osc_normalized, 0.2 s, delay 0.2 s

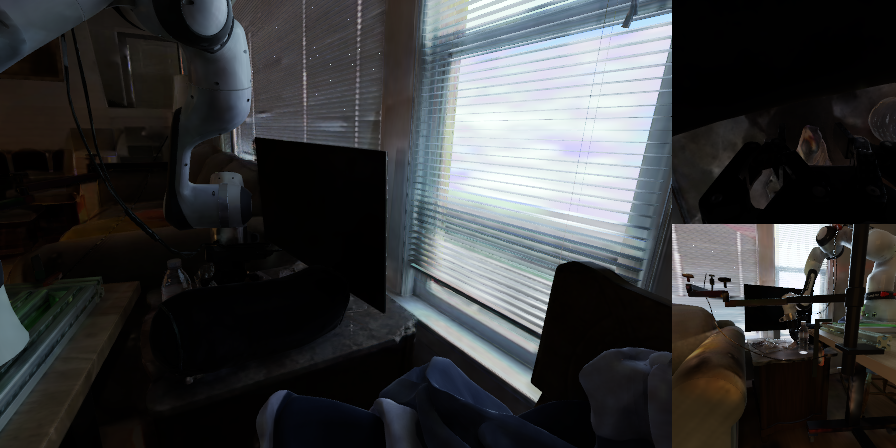R 344 -310 40, -22 4 -98, -12 99 6, 57. Camera -486 -344 490, 93 -26 -26, -27 -96 1

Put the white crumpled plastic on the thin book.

[0.002, -0.001, -0.007, 0.000, 0.000, 0.000, -0.21]
